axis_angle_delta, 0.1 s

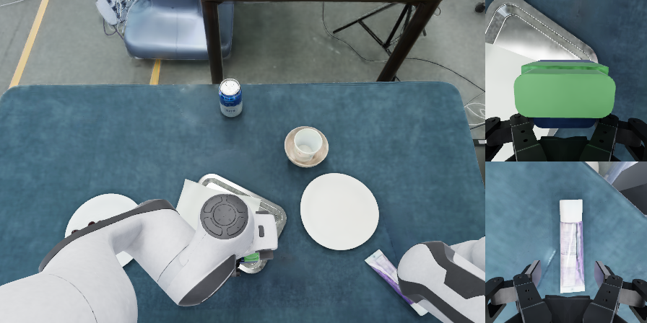R 308 -411 84, -2 8 -100, -60 79 8, 64. L 361 2 87, 0 0 -100, -99 -10 0, 61. Camera 250 -28 882, 38 2 -92, 2 -100 -1

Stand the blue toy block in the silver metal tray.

right position: -1.9 -0.1 0.1; rotation: -0.84 -0.31 0.44 5.5; gripper: 6.4
left position: 5.2 1.6 -0.4; rotation: 0.66 0.34 -0.67 0.4; gripper: 2.1
